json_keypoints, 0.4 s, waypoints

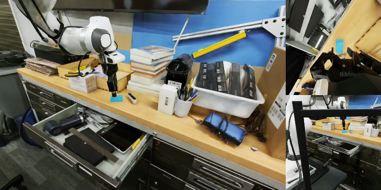R 665 79 392, 10 -8 -99, 81 58 3, 56. Camera 176 -376 732, 76 45 -47, 53 -85 5
{"arm": {"points": [653.1, 89.2, 511.1, 633.8, 56.9, 391.0, 695.3, 101.2, 393.2]}}

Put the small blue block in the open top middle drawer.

{"arm": {"points": [663.3, 82.0, 492.3, 641.1, 49.3, 372.9, 701.0, 95.5, 373.1]}}
